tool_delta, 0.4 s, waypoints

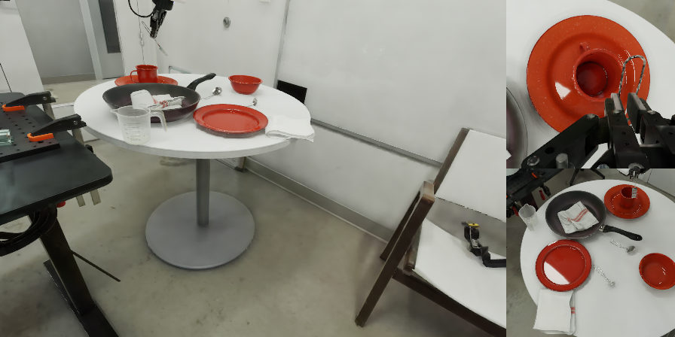R -386 122 1138, -40 90 18, 2 -19 98, 13. Camera 340, 6 53 85, 99 -11 0

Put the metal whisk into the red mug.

R569514522504510539487
